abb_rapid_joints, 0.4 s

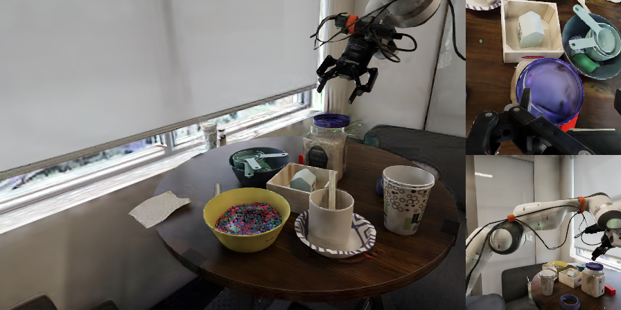R joints -19 33 -7 -57 42 82 59, 694 -116 219, 14 62 -78, 97 9 24, 88. Camera 292 618 401, 69 -62 -38, -69 -72 -7
MoveAbsJ [-19.1,32.9,-7.3,-56.7,42.0,82.2,58.9], vmax, fine, tool0;
g_MoveTo 87.8;

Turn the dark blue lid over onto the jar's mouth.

MoveAbsJ [-32.5,35.3,-0.8,-73.8,69.2,78.7,60.0], vmax, fine, tool0;
g_MoveTo 88.0;
